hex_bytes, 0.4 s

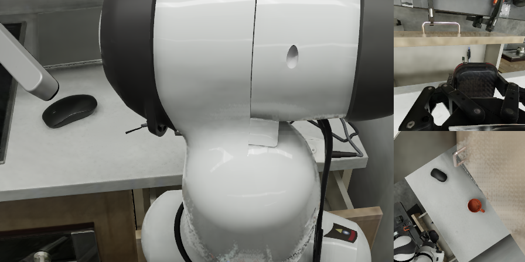R 70 764 732, -26 96 9, -96 -25 -15, 73. Camera 990, 0 67 74, 100 0 0

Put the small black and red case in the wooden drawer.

86C687A3C8348D480C99F
